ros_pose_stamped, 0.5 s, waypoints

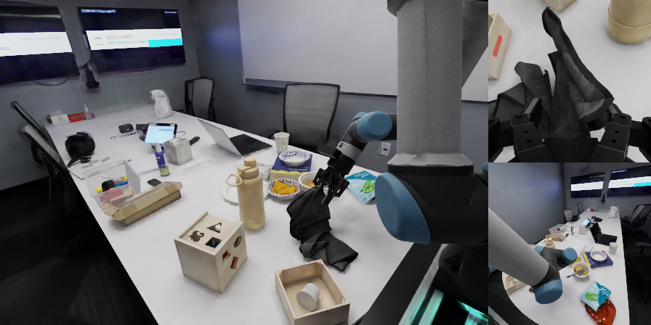R 411 -69 123, 14 62 -77, 90 -40 -16, 58. Camera 28 535 589, 71 -56 -42, -65 -76 -9
pose: {position: {x: 0.4106, y: -0.0689, z: 0.1230}, orientation: {x: -0.804, y: -0.489, z: -0.237, w: 0.243}}
gripper: {position: 0.0577}

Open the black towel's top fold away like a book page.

pose: {position: {x: 0.4435, y: -0.0704, z: 0.1068}, orientation: {x: -0.871, y: -0.383, z: -0.184, w: 0.245}}
gripper: {position: 0.0574}
